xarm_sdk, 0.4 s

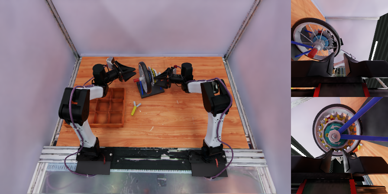R 407 -30 144, 23 96 -17, -30 -9 -95, 39. L 416 103 220, 55 -84 0, 0 0 100, 36. Camera -181 8 936, 51 3 -86, 2 -100 -2
right.set_servo_cartesian([406.7, -29.7, 143.6, -99.9, 15.4, -16.3])
right.set_gripper_position(371)
left.set_servo_cartesian([416.4, 103.5, 220.3, 89.9, 0.0, 33.2])
left.set_gripper_position(345)

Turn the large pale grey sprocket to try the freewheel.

right.set_servo_cartesian([414.9, -25.3, 152.9, -108.5, 26.4, -19.1])
right.set_gripper_position(0)
left.set_servo_cartesian([416.4, 103.5, 220.0, 90.0, 0.1, 33.2])
left.set_gripper_position(347)
